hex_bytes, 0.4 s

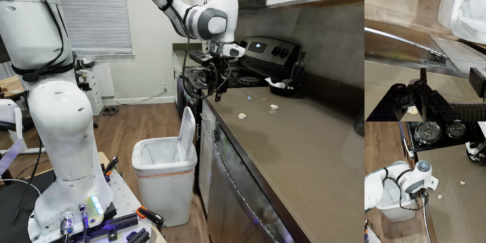R 129 262 746, -5 100 6, -35 -7 93, 60. Camera 357, 0 45 89, 100 1 0

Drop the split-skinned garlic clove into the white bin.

52C6978D686B7C48F6518
